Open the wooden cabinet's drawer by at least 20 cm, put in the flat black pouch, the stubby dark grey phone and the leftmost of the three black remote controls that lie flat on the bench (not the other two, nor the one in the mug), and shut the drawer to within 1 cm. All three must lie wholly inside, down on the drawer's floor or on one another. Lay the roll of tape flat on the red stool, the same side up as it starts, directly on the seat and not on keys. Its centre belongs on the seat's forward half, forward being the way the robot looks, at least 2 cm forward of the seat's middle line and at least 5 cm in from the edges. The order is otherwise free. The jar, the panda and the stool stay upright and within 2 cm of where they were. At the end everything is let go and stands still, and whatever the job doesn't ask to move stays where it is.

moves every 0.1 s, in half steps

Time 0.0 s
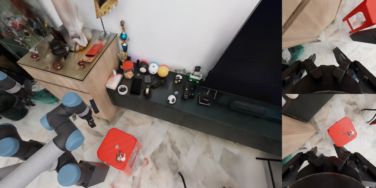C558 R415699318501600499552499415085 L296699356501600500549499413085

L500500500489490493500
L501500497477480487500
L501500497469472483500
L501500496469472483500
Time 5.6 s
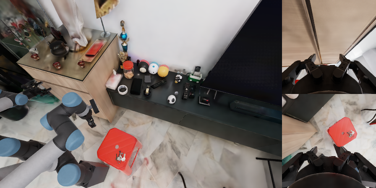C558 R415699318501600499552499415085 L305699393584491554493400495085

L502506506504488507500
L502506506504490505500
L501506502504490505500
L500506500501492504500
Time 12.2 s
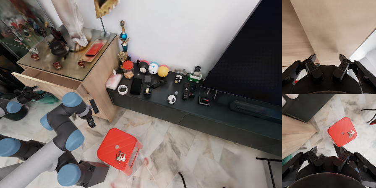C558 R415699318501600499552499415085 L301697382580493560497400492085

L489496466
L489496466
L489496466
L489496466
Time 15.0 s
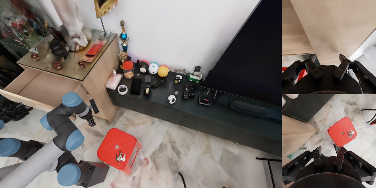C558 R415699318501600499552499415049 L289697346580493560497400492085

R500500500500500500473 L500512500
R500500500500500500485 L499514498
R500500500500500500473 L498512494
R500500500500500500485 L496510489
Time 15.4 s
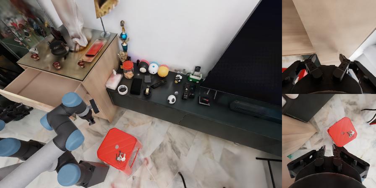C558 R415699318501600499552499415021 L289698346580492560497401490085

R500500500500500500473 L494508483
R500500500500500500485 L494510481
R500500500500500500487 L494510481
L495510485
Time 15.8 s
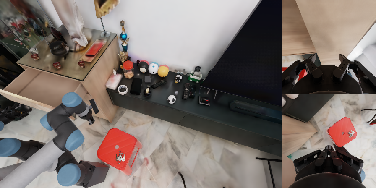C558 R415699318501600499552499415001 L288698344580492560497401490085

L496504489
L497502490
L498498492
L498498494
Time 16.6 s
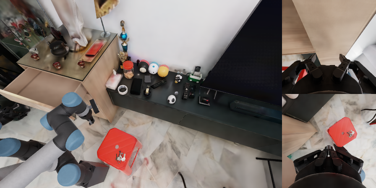C558 R415699318501600499552499415001 L288696342580492560497400491085

L499498498
L499498498
L499498498
L499498498
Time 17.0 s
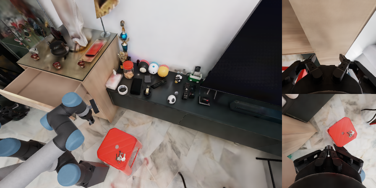C558 R415699318501600499552499415001 L288695342580492560497400491085

L499498498
hold
L499500498
L500500500
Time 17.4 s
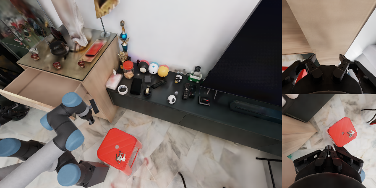C558 R415699318501600499552499415001 L288694342580492560497400491085

L500498500
L500498500
L499498498
hold
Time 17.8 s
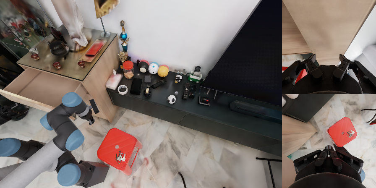C558 R415699318501600499552499415001 L288693342580492560497400491085

hold
L499504498
L499504498
L500504500
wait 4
R504500507
R518500528506504500499
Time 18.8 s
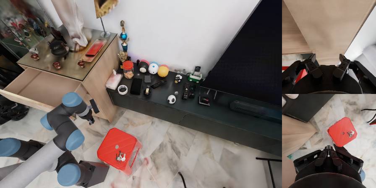C558 R416699318501600499552499415001 L288693342580492560497400491085

R536498558512510498499
R557498591518516498499
R575500619521522499499
R590504641527524499499
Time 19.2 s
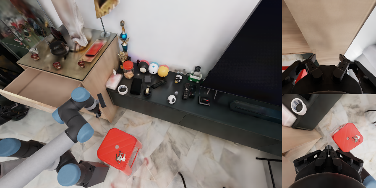C558 R426699335502599510543508410001 L288693342580492560497400492085

R603510660532528500499
R613516671534528501499
R622526679535530503499
R624534680537528505499
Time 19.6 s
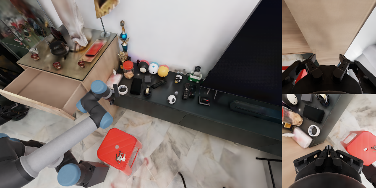C558 R447703366505595531526528408001 L288693342580493560497400492085

R624546680540528506499
R620554673540526508499
R612564661539524510499
R603570647537522511499
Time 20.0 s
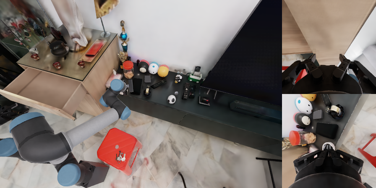C558 R468713398507585553509552415001 L288693342580493560497400492085

R591576630535518510499
R579576611533516510499
R566574592528512510499
R553568573525510511499
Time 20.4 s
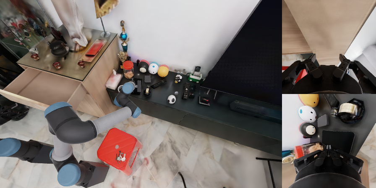C558 R481725416508574567499567426001 L288693342580493560497400492085

R540560556520508508499
R528546539515506506499
R516528524509504503499
R508512510
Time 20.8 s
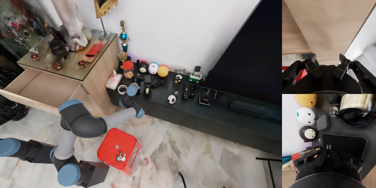C558 R487734424508567574493574433001 L288693342580493560497400492085

R503504503
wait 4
R501502502
R500504500
R500506500
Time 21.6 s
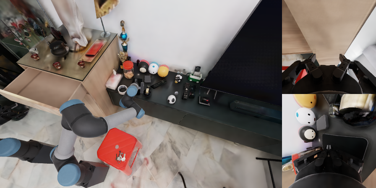C558 R487735424508567574493574434001 L288693342580493560497400492085

R498506501
R498506501
R498506501
R497508499
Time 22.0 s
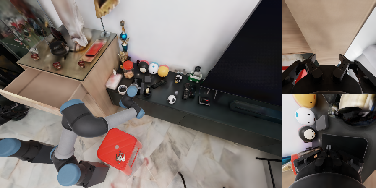C558 R487735424508567574493574434001 L288693342580493560497400492085

R497508499
R497508499
R498508501
R497508499
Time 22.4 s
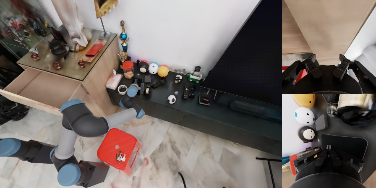C558 R487736424508567574493574434001 L288693342580493560497400492085

R497508499
R497508499
R498508501
R496508499
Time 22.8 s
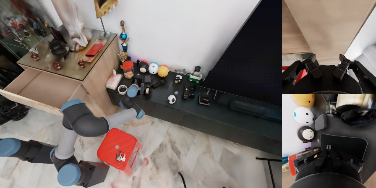C558 R487737424508567574493574434001 L288693342580493560497400492085

R496508499
R497506499
R498508501
R498508501
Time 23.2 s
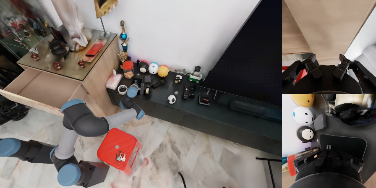C558 R487738424508567574493574434001 L288693342580493560497400492085

R498508501
R497506499
R496508499
R496508499
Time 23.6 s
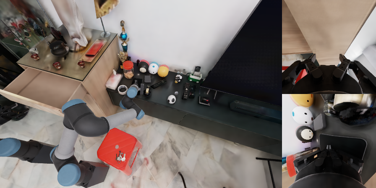C558 R487739424508567574493575434001 L288693342580493560497400492085

R498510501
R498510501
R497510499
R500500500
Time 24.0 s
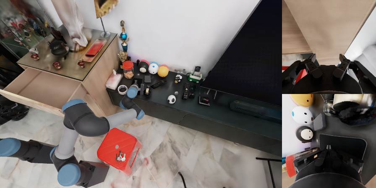C558 R487739424508566574493575434001 L288693342580493560497400492085

hold
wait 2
R497504499
R499508498
R496506487
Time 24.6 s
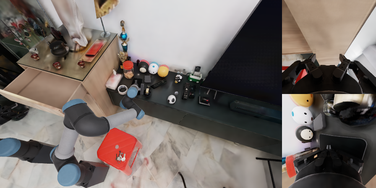C558 R487739424508567574493575434001 L288693342580493560497400492085

R494506477
R491506467
R493506466
R493506465
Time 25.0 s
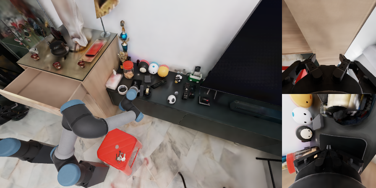C558 R486739419508566574493575434001 L288693342580493560497400492085

R493506465
R493508466
R494506468
R493506466
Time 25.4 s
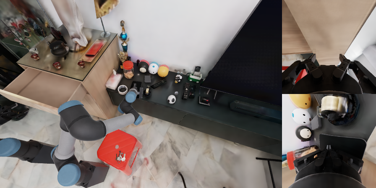C558 R485739414508566574493575434001 L288693342580493560497400492085

R493506465
R493506465
R493506465
R491506465
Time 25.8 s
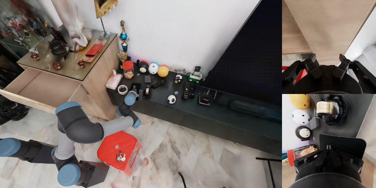C558 R483739408508566574493575434001 L288693342580493560497400492085

R491506467
R494480477
R497454484
R489430455508504498524
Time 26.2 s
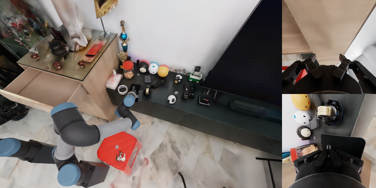C558 R482735404508567574493575434002 L288693342580493560497400492085

R485420423515508495524
R481414397521510493540
R482412401519510494536
R480412399519510494540
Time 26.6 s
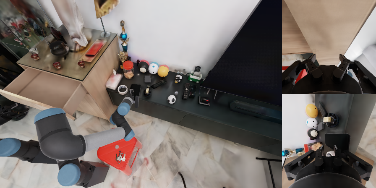C558 R479721387515558580491582443044 L288693342580493560497400492085

R480412401519510494538
R488440437513506496526
R496472474508502498514
R500494500
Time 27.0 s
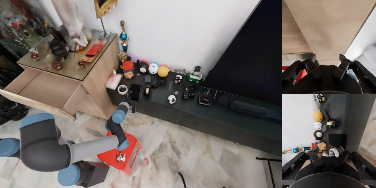C558 R477712376519552584491586449076 L288693342580493560497400492085

R500496500
hold
R500496500
R500496500
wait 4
R501500502
R505508503502502499500
R511518507504504499500
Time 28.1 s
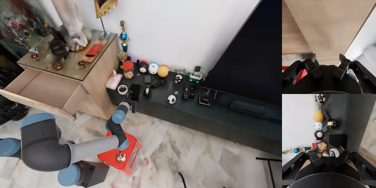C558 R477712377519550584492586450077 L288693342580493560497400492085

R514530510506506498500
R515540514509508495500
R513548515511508494500
R511556513513510496500
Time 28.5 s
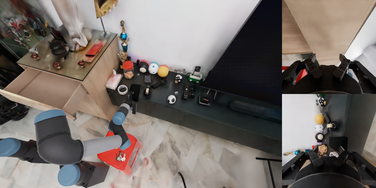C558 R480718379525544586493590457077 L288693342580493560497400492085

R508560510514510498500
R502564508516512497500
R497564505516510497500
R490562501518510496500
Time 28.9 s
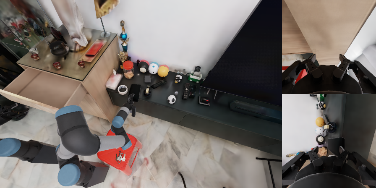C558 R481728380532533589493594467077 L288693342580493560497400492085

R484560497518510496500
R477558495518510496500
R474554492516508499500
R473546488516506499500
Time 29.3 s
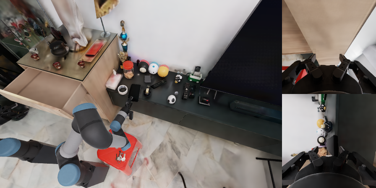C558 R477736379538522590494598479077 L288693342580493560497400492085

R472540486515504499500
R475534487512504498500
R478528490508502499500
R485520494
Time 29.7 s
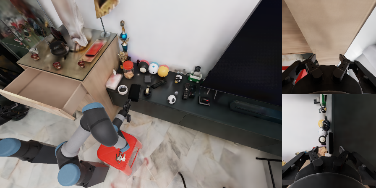C558 R473741377540514590495599487077 L288693342580493560497400492085

R493514498
R498510501
R498508501
R498508501
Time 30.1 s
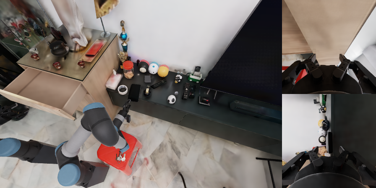C558 R473741377540514591495599487077 L288693342580493560497400492085

R498508501
R498504501
hold
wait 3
R506500511
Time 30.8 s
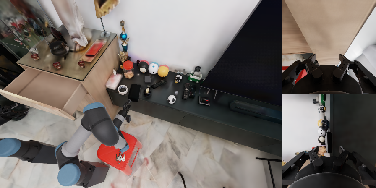C558 R473742377540514590495599487077 L288693342580493560497400492085

R509500522
R514500529
R510502524
R512502523
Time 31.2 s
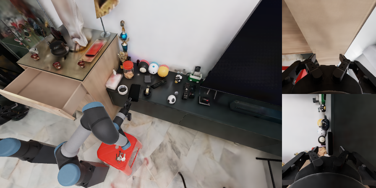C558 R475742381540514590495599487077 L288693342580493560497400492085

R511502526
R514500531
R511502526
R511502520
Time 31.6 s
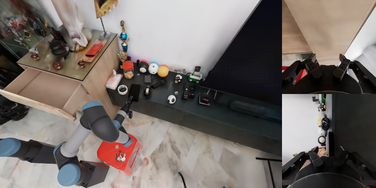C558 R477742386540514590495599487077 L288693342580493560497400492085

R507502515
R506500513
R503502510
R504502505501502502460
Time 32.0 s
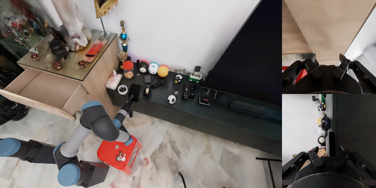C558 R478742388540514590495599487077 L288693342580493560497400492085

R501502502501500502460
R500502500500500500460
R500502500500500500460
R502500499500500500460
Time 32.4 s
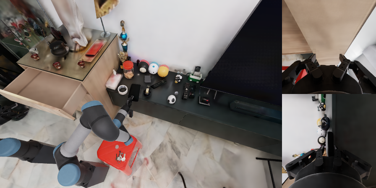C558 R478742388541514590494599487027 L288693342580493560497400492085

R500500500500500500466
R500500500500500500480
R500498500500500500484
R500500500500500500485
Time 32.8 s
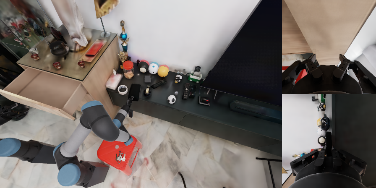C558 R478742388540514590494599487015 L288693342580493560497400492085

R500500500500500500485
hold
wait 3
R500484500
R500470500
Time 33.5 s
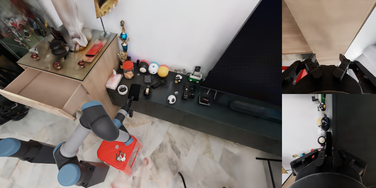C558 R478742388540514590494599487015 L288693342580493560497400492085

R500434500
R500410500
R496388489
R493386477
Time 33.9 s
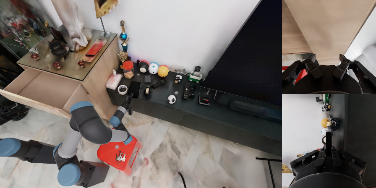C558 R478726387540515590493599487014 L288693342580493560497400492085

R476402451494486496490
R462418437489472493490
R452430423484462490490
R452428423482462491490
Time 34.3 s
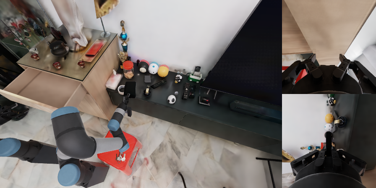C558 R471712376525521594499598478014 L288693342580493560497400492085

R451430421482462491490
R450430424482462491490
R452432425485464492490
R467452452489476493490
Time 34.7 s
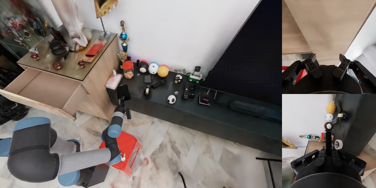C558 R462700363504531595509594469014 L288693342580493560497400492085

R473458456492480494490
R480472471494486496490
R476458458492480494490
R478468465492482494490
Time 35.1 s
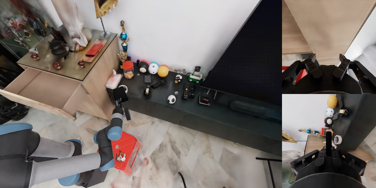C558 R458695356494536593514592465014 L288693342580493560497400492085

R475458456491478492490
R476464464494482494490
R475456456492478494490
R478464465492484496490
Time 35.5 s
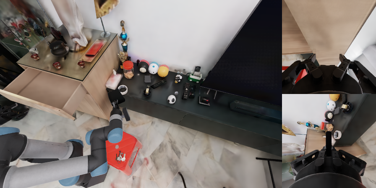C558 R454690350485541590520590462014 L288693342580493560497400492085

R471452451489476493490
R478466465492484494490
R471452449489474491490
R464448440487472494490
